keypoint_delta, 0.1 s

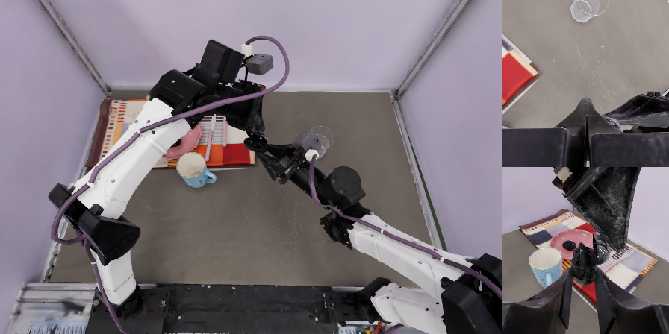R 28 536 313, -76 -14 64, 65 -1 76, 25. L 23 518 370, 63 69 36, 73 -36 -58, 0. Camera 801, 0 89 45, 100 0 0

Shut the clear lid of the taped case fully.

R501499501511498513492499490 L489488486502499500502498501
